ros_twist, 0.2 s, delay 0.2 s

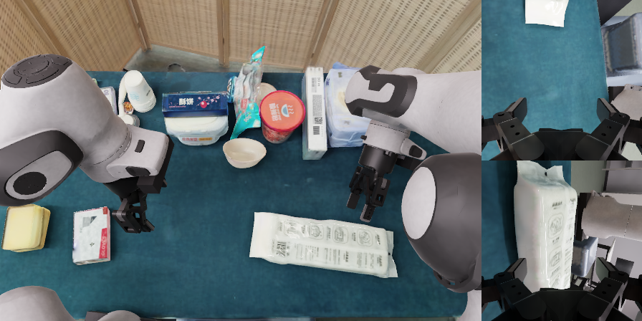R 353 -259 104, -85 17 -50, -51 -5 86, 85. L 279 177 240, -21 -24 -95, -98 1 22, 85. Camera 156 10 852, 36 2 -93, 13 -99 2

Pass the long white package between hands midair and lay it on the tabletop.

right_twist: {linear: {x: -0.023, y: -0.003, z: 0.159}, angular: {x: 0.04, y: -0.62, z: 0.00}}
right_gripper: {position: 0.085}
left_twist: {linear: {x: 0.000, y: 0.000, z: 0.000}, angular: {x: 0.00, y: 0.00, z: 0.00}}
left_gripper: {position: 0.085}
